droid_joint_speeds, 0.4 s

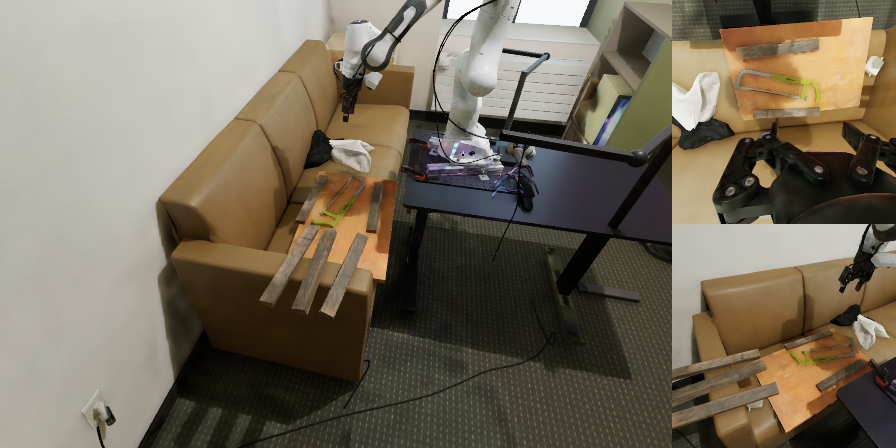R joints 11 -7 -4 -150 10 148 0, 442 72 498, 6 11 -99, 3 99 11, 89. Camera 151 1418 1197, 18 -71 -68, -97 -25 0

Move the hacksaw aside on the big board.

[0.13, 0.36, 0.10, 0.20, -0.19, 0.09, 0.35, 0.00]
